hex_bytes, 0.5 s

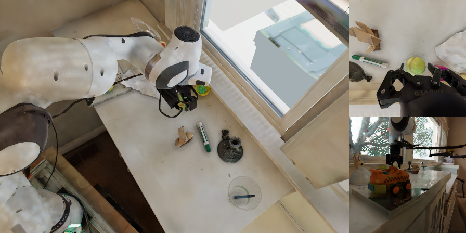R 34 779 465, -1 100 -1, -56 0 83, 82. Camera 811, 1 89 46, 100 -1 0

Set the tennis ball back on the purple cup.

7FB8017F680080080011B
